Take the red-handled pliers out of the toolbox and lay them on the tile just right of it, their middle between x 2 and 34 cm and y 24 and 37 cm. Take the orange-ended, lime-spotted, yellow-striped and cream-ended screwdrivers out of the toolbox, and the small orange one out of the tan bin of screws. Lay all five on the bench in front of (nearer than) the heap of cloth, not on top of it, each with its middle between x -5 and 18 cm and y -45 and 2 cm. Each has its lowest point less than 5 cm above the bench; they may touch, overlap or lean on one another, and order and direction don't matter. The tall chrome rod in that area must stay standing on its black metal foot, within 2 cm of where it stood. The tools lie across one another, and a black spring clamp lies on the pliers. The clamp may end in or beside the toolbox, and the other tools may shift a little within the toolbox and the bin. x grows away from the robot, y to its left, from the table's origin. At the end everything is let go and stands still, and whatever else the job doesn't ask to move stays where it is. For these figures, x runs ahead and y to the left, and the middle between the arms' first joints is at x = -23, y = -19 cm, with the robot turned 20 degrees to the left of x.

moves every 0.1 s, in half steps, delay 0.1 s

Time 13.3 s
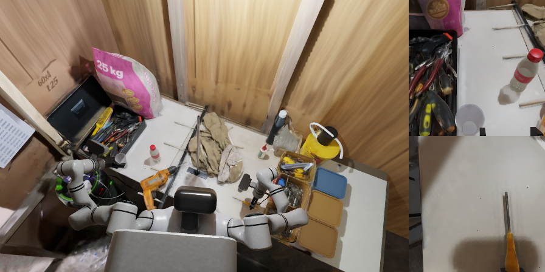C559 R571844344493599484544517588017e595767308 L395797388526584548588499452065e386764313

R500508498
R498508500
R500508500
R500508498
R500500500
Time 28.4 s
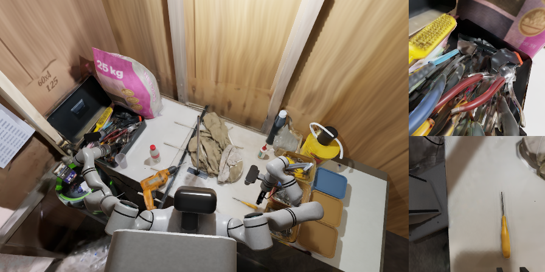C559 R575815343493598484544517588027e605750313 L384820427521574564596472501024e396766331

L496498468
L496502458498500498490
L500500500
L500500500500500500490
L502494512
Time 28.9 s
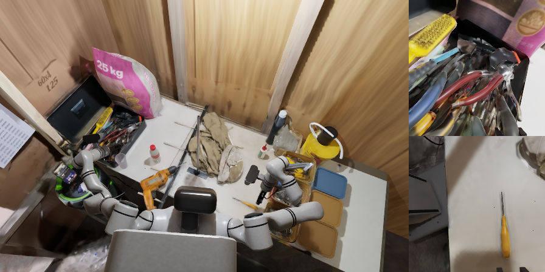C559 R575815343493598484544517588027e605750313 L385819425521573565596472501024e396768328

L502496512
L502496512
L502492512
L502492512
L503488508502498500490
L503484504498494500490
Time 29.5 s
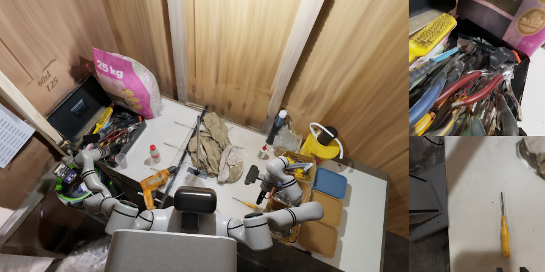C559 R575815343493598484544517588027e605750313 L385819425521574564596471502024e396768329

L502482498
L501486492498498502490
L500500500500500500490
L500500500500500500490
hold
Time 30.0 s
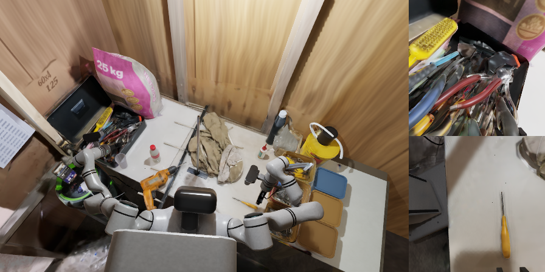C559 R575815343493598484544517588027e605750313 L385817425519574564596471504024e396768328

L500496502
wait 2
L498500502
L499504504504500501490
L499506504506500503490
L499506506506498503490
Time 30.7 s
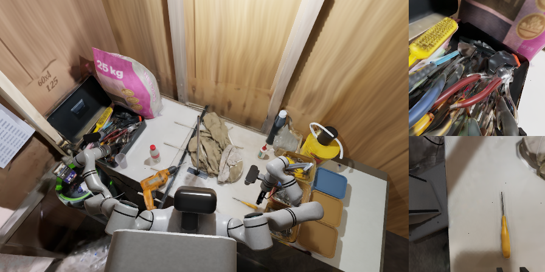C559 R575815343493598484544517588027e605750313 L385817425518573565596473503024e396769328

L499506506
L497506504505502507490
L497506504508504511490
L496504503505500507490
L499500504
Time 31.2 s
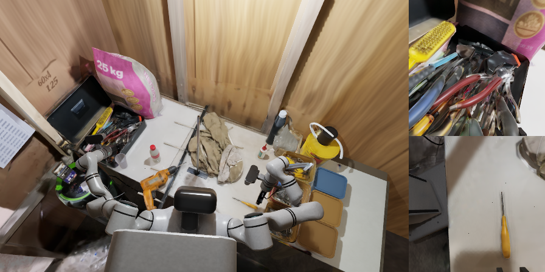C559 R575815343493598484544517588027e605750313 L385819425516572568597477501024e398771326

L497498504
L496498503
L496498503
L496498503
L496498503
L496498503
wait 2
L497498496
L499496492
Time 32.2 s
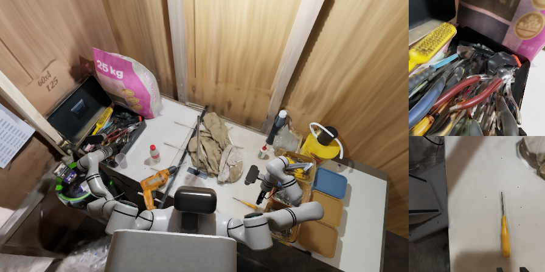C559 R575815343493598484544517588027e605750313 L385818426515571568598478501024e398772325

L499498492
L500502488
L500502484
L502502484
L500500500500500500490
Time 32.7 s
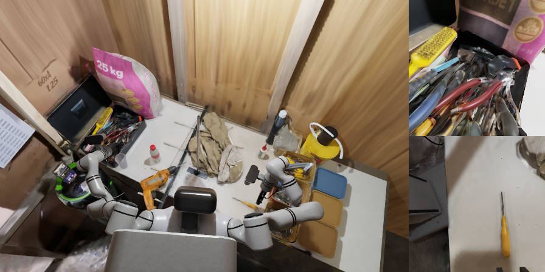C559 R575815343493598484544517588027e605750313 L385817425514570570598479502024e398772324

L500500500
hold
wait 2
L500502500502500498490
L500504502503498496490
L503506506503498494490
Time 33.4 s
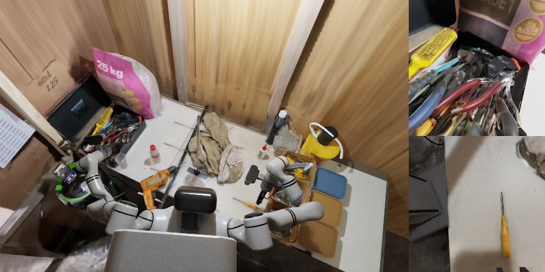C559 R575815343493598484544517588027e605750313 L385817426515569570597478502023e399773324

L501506506
L502504502507498491490
L502502502512494484490
L502504498509496489490
hold
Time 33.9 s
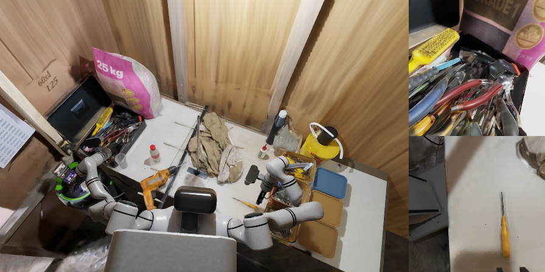C559 R575815343493598484544517588027e605750313 L385818426518564575596471503023e400774323

hold
hold
hold
hold
hold
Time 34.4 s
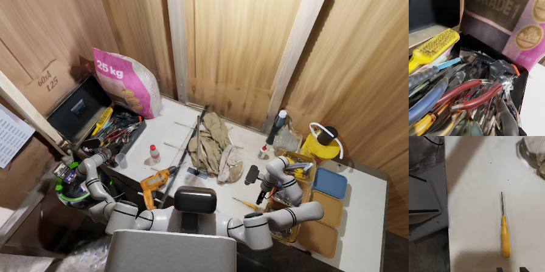C559 R575815343493598484544517588027e605750313 L385818426518564575595470503023e400774322

hold
L502498500
L501496496
L501496494
L501498492
L501500492
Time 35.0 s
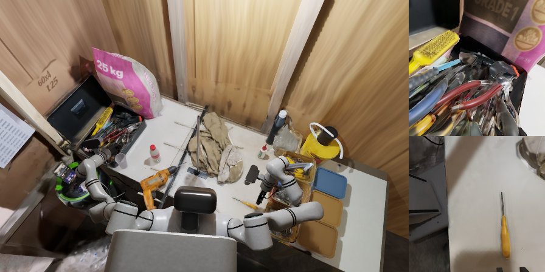C559 R575815343493598484544517588027e605750313 L385817426518563575595470503023e400775321

L503500492
L503500492
L501500490
L501500490
L503500490
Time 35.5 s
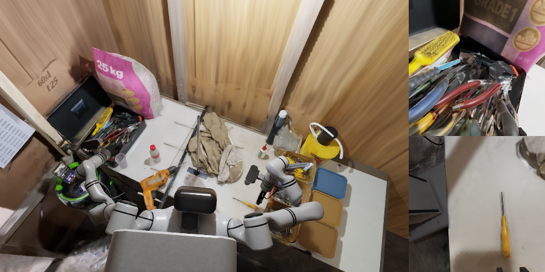C559 R575815343493598484544517588027e605750313 L384816424518563576595470503023e400775320

L503500490
L503502490
L503502490
L503502490
L503502490
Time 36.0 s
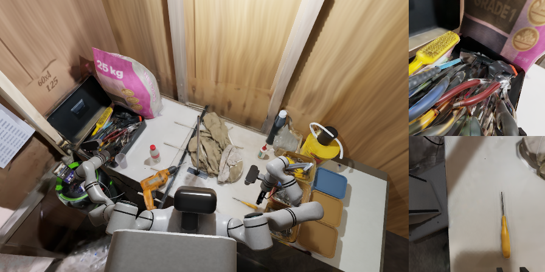C559 R575815343493598484544517588027e605750313 L384815422517563576595470503023e400775318

L503502490
L503500490
L503500492
L503502494
L503504496
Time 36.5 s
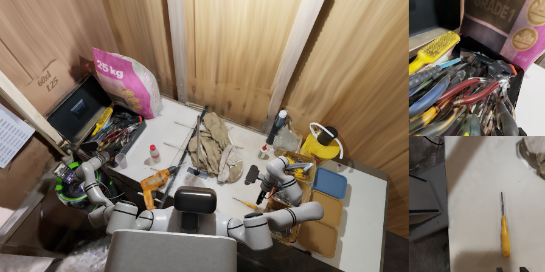C559 R575815343493598484544517588027e605750313 L384815421517563576595470503023e400776317

L504504497
L504504497
L502504498
L502504498
L502502498
hold
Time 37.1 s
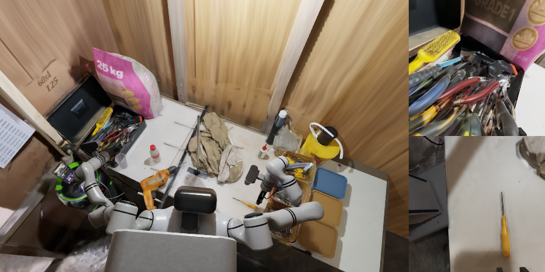C559 R575815343493598484544517588027e605750313 L384815421518563576595470503023e400776317

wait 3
L501500496500498498490
L501500494
L501500492500498500490
L499500492
L499502492500496500490
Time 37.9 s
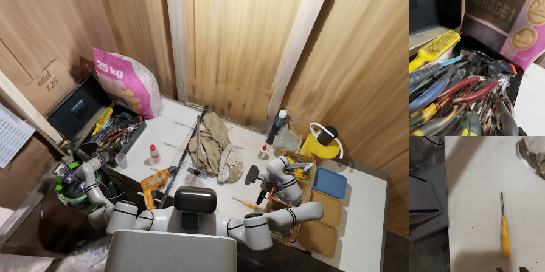C559 R575815343493598484544517588027e605750313 L384815420517563575595470504023e400776316

L499500492
L497500492
L495500493
L495500491
L495500493
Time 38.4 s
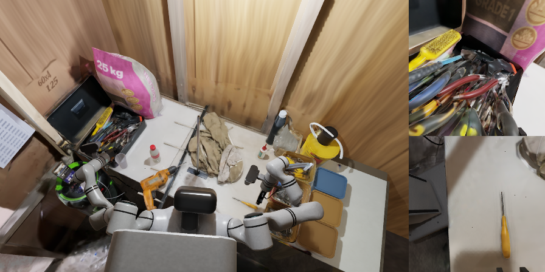C559 R575815343493598484544517588027e605750313 L385814418517563576595470504023e401777315

L495500493500498502490
L495500493
L495500493
L495500493
L493500493
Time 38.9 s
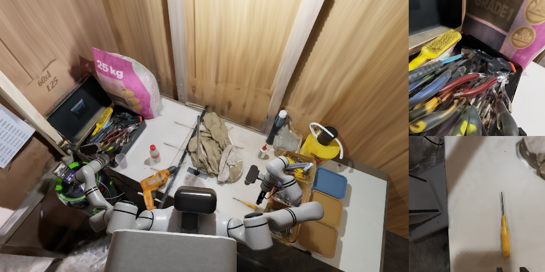C559 R575815343493598484544517588027e605750313 L385814416516564576595471505023e401777313

L493500493
L495498493500498502490
L495498493
L493500491
L493500493
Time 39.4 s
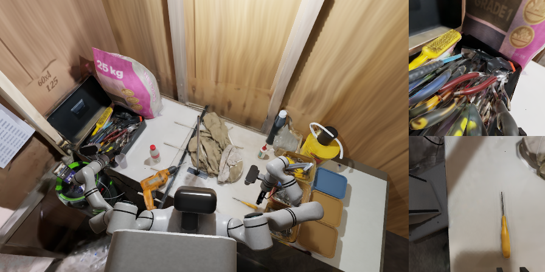C559 R575815343493598484544517588027e605750313 L385813414516564575596471505023e401778312

L493498493500498502490
L493498493
L493500493
L493498493500498502490
L491498493
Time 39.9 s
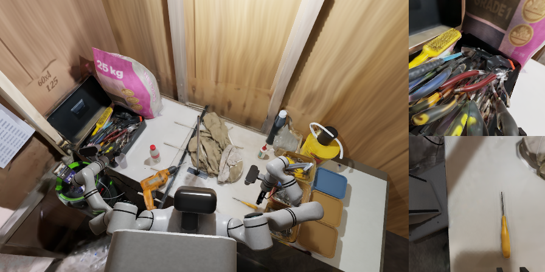C559 R575815343493598484544517588027e605750313 L385813413515564575596472504023e401778311

L491498493
L491498493
L491498493502498502490
L491498493
L491498493
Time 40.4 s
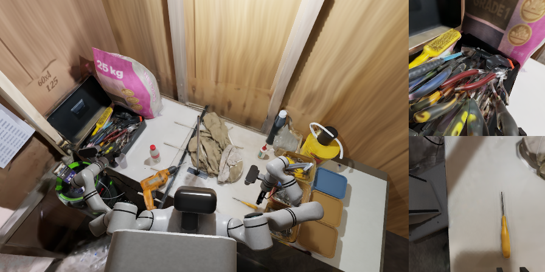C559 R575815343493598484544517588027e605750313 L385812411515564575596473504023e401778309

L491498493501498504490
L491498493
L491498493
L491500493
L491498493
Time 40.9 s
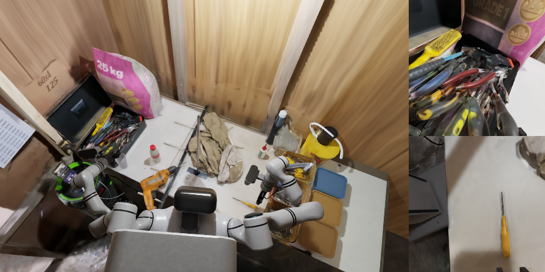C559 R575815343493598484544517588027e605750313 L385812409515564575596474504023e401779308

L491498493
L491498493
L491498493500498502490
L491496493
L491496493
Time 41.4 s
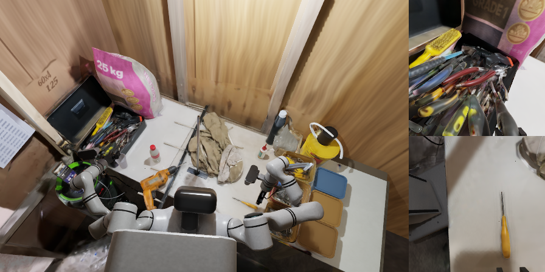C559 R575815343493598484544517588027e605750313 L385811408515565575597474503023e401779307

L491498493502498502490
L491498493
L491498493
L491496493501498504490
L491498493
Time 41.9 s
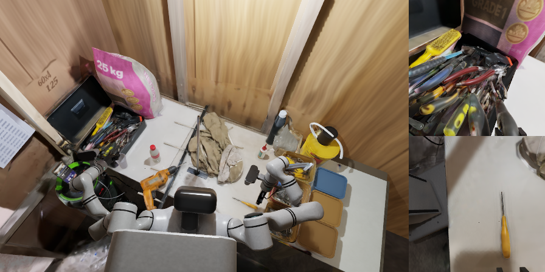C559 R575815343493598484544517588027e605750313 L384811406514564575597475503023e402779305

L492500497
L492500499
L492500501
L492500501
L492500501
L494500501
L496500499
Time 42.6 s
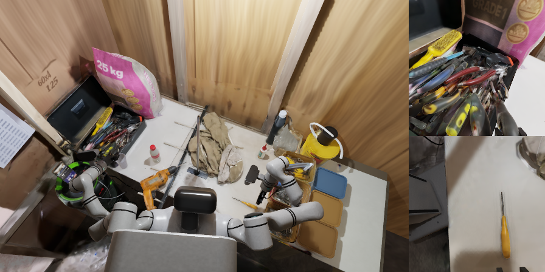C559 R575815343493598484544517588027e605750313 L384810405513564575597476503023e402779305

hold
hold
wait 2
L500470500
L502442500
L502426502
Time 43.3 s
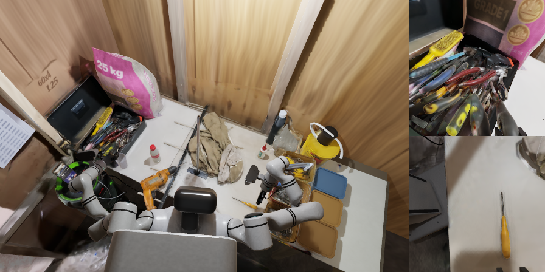C559 R575815343493598484544517588027e605750313 L384805405513564575597475505023e400778305

L504428499
L500456500
L500486502
hold
hold
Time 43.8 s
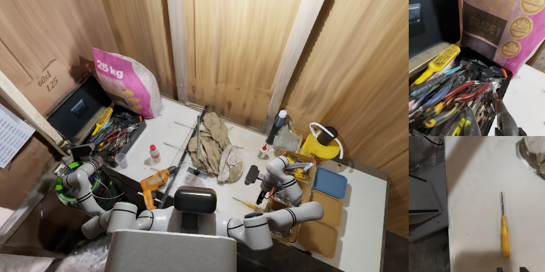C559 R575815343493598484544517588027e605750313 L384796405513564576597476504023e394773308

hold
L515488508503510506490e494494503
L552456525509532519490e480482513
L604420540517560538490e461462525
L656402535523584551490e448444535
L691410507524600559490e443426540
L701438465523610564490e443410544
